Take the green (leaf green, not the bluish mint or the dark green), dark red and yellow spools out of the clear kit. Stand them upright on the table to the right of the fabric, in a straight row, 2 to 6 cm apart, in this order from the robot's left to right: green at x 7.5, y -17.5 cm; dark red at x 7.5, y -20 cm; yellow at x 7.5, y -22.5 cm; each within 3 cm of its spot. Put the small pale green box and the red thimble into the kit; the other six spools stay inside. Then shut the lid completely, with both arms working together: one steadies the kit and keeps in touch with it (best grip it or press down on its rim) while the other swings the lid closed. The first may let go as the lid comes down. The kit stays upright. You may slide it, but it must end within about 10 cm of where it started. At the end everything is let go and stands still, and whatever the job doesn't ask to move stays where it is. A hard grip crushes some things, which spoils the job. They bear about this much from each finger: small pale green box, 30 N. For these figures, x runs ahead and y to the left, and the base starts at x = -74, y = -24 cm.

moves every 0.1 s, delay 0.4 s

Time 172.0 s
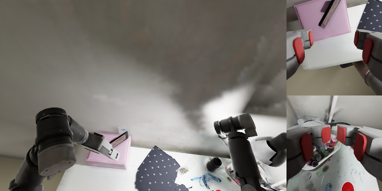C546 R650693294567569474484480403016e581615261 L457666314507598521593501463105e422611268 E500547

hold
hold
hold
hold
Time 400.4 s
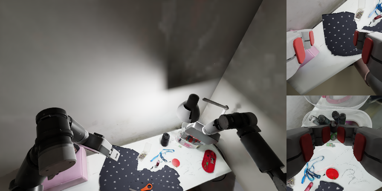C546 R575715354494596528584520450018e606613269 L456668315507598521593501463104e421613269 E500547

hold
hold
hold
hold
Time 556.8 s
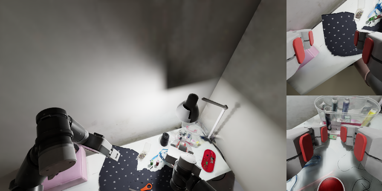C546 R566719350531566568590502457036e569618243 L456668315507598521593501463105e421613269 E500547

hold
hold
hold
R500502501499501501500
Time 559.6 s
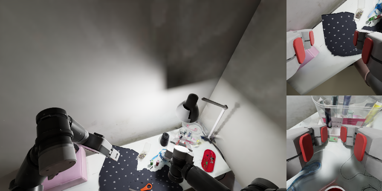C546 R567723354533569565588502453036e567613256 L456668315507598521593501463105e421613269 E500547

hold
hold
hold
hold
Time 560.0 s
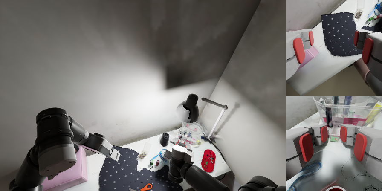C546 R567724355532569565589502454036e567612257 L457668315507598521593501464106e421613268 E500547

hold
hold
hold
hold
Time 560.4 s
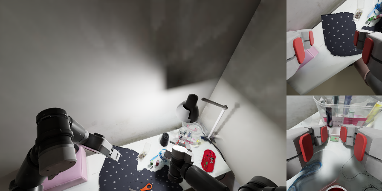C546 R567724355532569565589502454036e566612257 L457668315507598521593501464105e421613268 E500547

hold
hold
hold
hold
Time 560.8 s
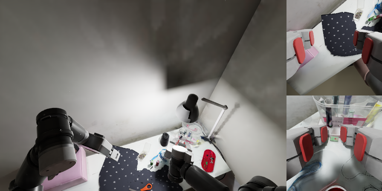C546 R567724355532569565589502454036e566612258 L457668315507598521593501464105e421613268 E500547

hold
hold
hold
hold
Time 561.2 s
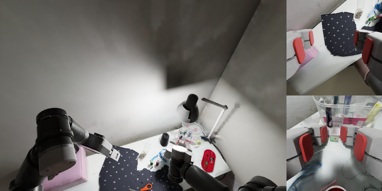C546 R567724355532569565589502454036e566612258 L457668315507598521593501464106e421613268 E500547

hold
hold
hold
hold
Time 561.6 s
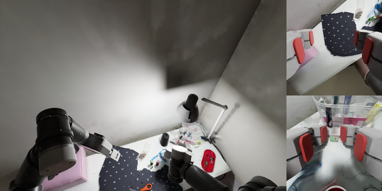C546 R567724355532569565589502454036e566612258 L457668315507598521593501464105e421613268 E500547

hold
hold
hold
hold
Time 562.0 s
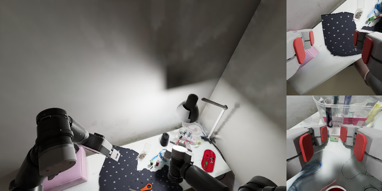C546 R567724355532569565589502454036e566612258 L457668315507598521593501464105e421613268 E500547

hold
hold
hold
hold
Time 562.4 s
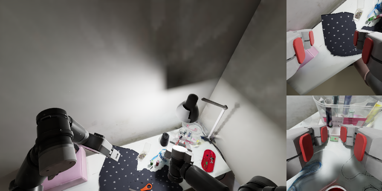C546 R567724355532569565589502454036e566612258 L457668315507598521593501464105e421613268 E500547

hold
hold
hold
hold
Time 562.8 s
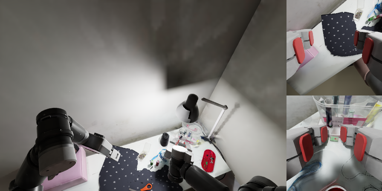C546 R567724355532569565589502454036e566612258 L457668315507598521593501464105e421613268 E500547

hold
hold
hold
hold
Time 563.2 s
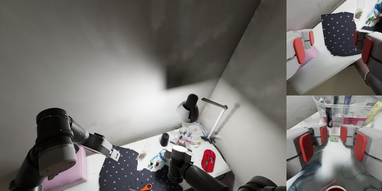C546 R567724355532569565589502454036e566612258 L457668315507598521593501464104e421613268 E500547

hold
hold
hold
hold
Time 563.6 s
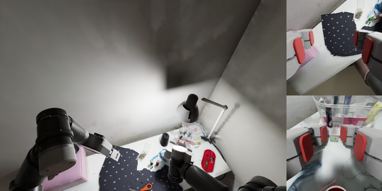C546 R567724355532569565589502454036e566612258 L457668315507598521593501464105e421613268 E500547

hold
hold
hold
hold
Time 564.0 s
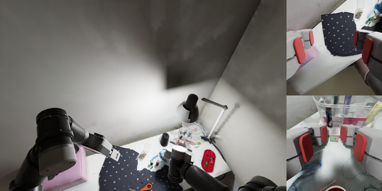C546 R567724355532569565589502454036e566612258 L457668315507598521593501464104e421613268 E500547

hold
hold
hold
hold
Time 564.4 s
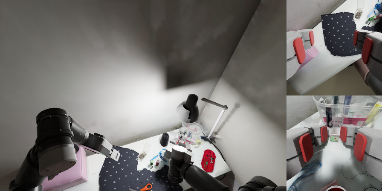C546 R567724355532569565589502454036e566612258 L457668315507598521593501464105e421613268 E500547

hold
hold
hold
hold
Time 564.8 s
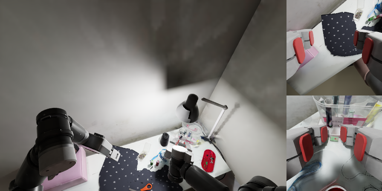C546 R567724355532569565589502454036e566612258 L457668315507598521593501464106e421613268 E500547

hold
hold
R501500500500501500487e497496504
R501500499500501500487e498497503
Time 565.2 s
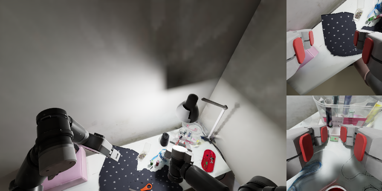C546 R567724355532569565589502454036e566612258 L457668315507598521593501464105e421613268 E500547

hold
hold
R500500500
hold
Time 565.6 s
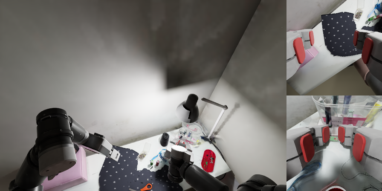C546 R567724355533569565589502454023e566611258 L457668315507598521593501464104e421613268 E500547

hold
hold
hold
hold
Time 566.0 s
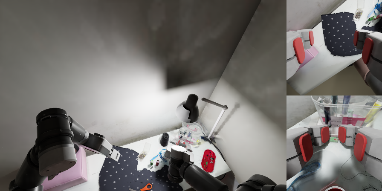C546 R567724355533569565589502454022e565611259 L457668315507598521593501464105e421613268 E500547

hold
hold
hold
hold
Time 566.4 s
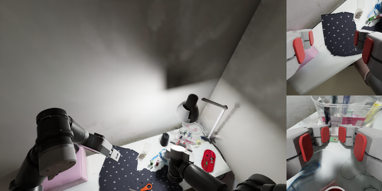C546 R567724355533569565588502453022e565611259 L457668315507598521593501464105e421613268 E500547

hold
hold
hold
hold
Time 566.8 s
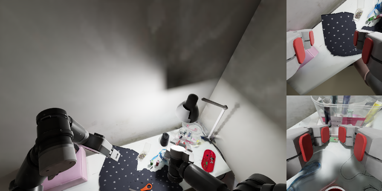C546 R567724355533569565588502453022e565610259 L457668315507598521593501464104e421613268 E500547

hold
hold
hold
hold
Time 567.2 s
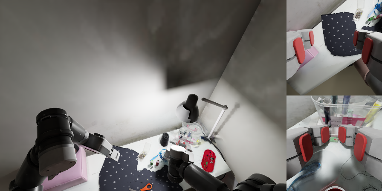C546 R567724355533569565588502453022e565610259 L457668315507598521593501464105e421613268 E500547

hold
hold
hold
hold
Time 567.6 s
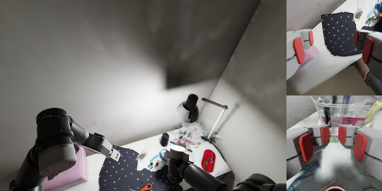C546 R567724355533569565588502453022e565610259 L457668315507598521593501464105e421613268 E500547

hold
hold
hold
hold
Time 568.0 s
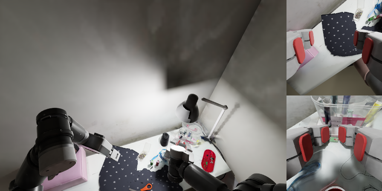C546 R567724355533569565588502453022e565610259 L457668315507598521593501464104e421613268 E500547

hold
hold
hold
hold
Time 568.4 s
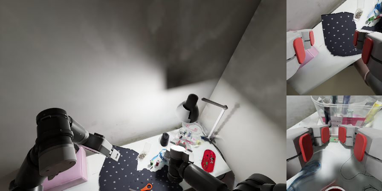C546 R567724355533569565588502453022e565610259 L457668315507598521593501464105e421613268 E500547

hold
hold
hold
hold
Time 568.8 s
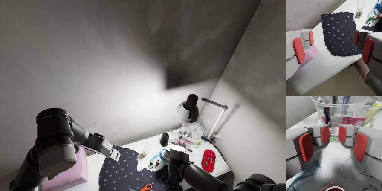C546 R567724355533569565588502453022e565610259 L457668315507598521593501464105e421613268 E500547

hold
hold
hold
hold
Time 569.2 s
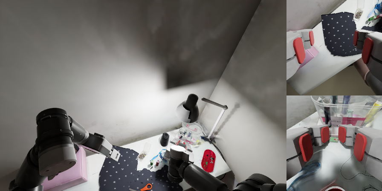C546 R567724355533569565588502453022e565610259 L457668315507598521593501464104e421613268 E500547

hold
hold
hold
hold
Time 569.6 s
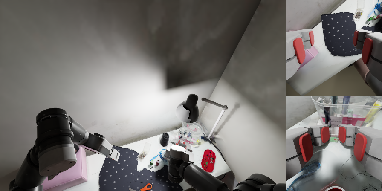C546 R567724355533569565588502453022e565610259 L457668315507598521593501464105e421613268 E500547

hold
hold
hold
hold
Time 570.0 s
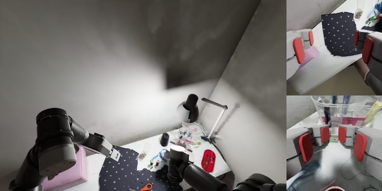C546 R567724355533569565588502453022e565610259 L457668315507598521593501464105e421613268 E500547

hold
hold
hold
hold
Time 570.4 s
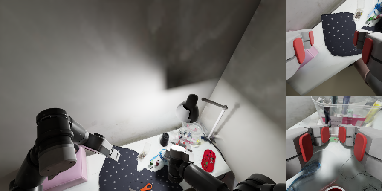C546 R567724355533569565588502453022e565610259 L457668315507598521593501464104e421613268 E500547

hold
hold
hold
hold
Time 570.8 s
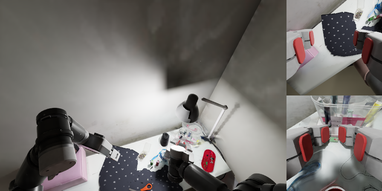C546 R567724355533569565588502453022e565610259 L457668315507598521593501464105e421613268 E500547

hold
hold
R501499500
R500498500
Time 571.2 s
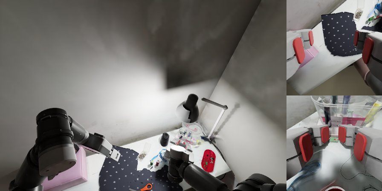C546 R567724355533569565588502453022e565610259 L457668315507598521593501464105e421613268 E500547

R500497500
R500497500e509509489
R500494498e511512485
R499492496e511512483
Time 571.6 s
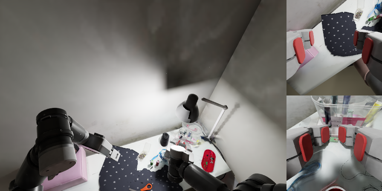C546 R567724355533569565588502453022e565611259 L457668315507598521593501464104e421613268 E500547

R496490495
R496488494
R497489494
R496489494
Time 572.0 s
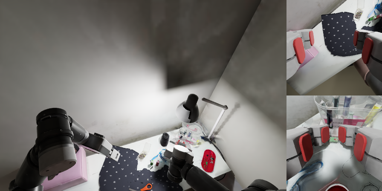C546 R566722354533569565588502453022e567614255 L457668315507598521593501464105e421613268 E500547

R496488493
R495488493
R496492495
R497494496
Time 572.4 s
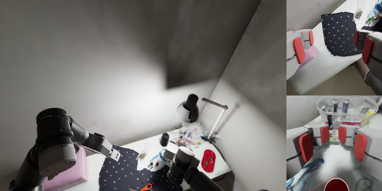C546 R565717352533569565588502453022e570617249 L457668315507598521593501464105e421613268 E500547

R497492496
R497495497
R498499498
hold
